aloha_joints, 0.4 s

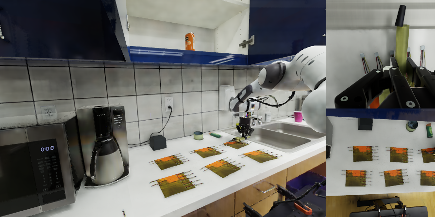R joints -42 60 7 -65 -7 125 -125, 606 -467 32, 0 0 -100, -100 2 0, 18. Camera -46 487 424, 91 -39 -13, -40 -91 -5
[-0.730, 1.051, 0.115, -1.138, -0.130, 2.189, -2.178, 0.21]

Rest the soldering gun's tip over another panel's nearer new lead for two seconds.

[-0.805, 0.772, 0.117, -1.581, -0.119, 2.343, -2.147, 0.00]
